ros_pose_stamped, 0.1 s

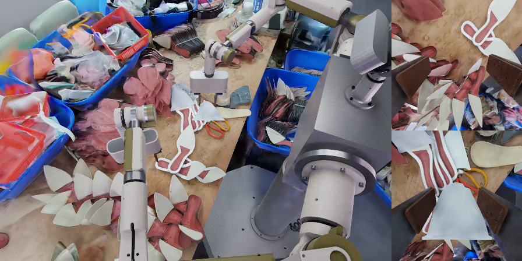R 451 -199 171, 1 0 -100, -91 -41 -1, 59. L 529 202 241, 3 -13 -99, -75 -66 7, 84. Camera 175 547 1073, 24 -53 -81, -91 -41 0
right_pose: {position: {x: 0.4513, y: -0.1992, z: 0.1710}, orientation: {x: -0.841, y: 0.542, z: -0.004, w: 0.002}}
right_gripper: {position: 0.0591}
left_pose: {position: {x: 0.5287, y: 0.2022, z: 0.2410}, orientation: {x: 0.910, y: -0.408, z: 0.038, w: 0.054}}
left_gripper: {position: 0.0840}

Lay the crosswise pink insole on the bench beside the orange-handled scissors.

right_pose: {position: {x: 0.4513, y: -0.1992, z: 0.1709}, orientation: {x: -0.841, y: 0.542, z: -0.004, w: 0.002}}
right_gripper: {position: 0.0322}
left_pose: {position: {x: 0.5270, y: 0.1425, z: 0.1698}, orientation: {x: 0.852, y: -0.516, z: 0.051, w: 0.075}}
